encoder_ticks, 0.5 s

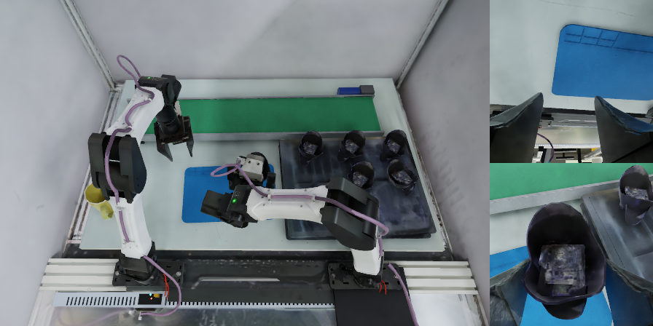R joints 72 111 77 -49 76 79, 260 -3 138, 94 -26 -23, -26 -96 5, 76. L joints -8 117 102 -78 4 -22, 340 232 123, -4 -8 -100, 25 -97 7, 56. Camera -173 9 950, 50 2 -86, 1 -100 -2
2870,3313,2929,1490,2915,2949,76,1956,3374,3212,1156,2094,1798,56

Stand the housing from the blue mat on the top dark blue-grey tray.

2814,3180,2754,1552,2910,2941,62,1955,3378,3212,1156,2094,1798,57
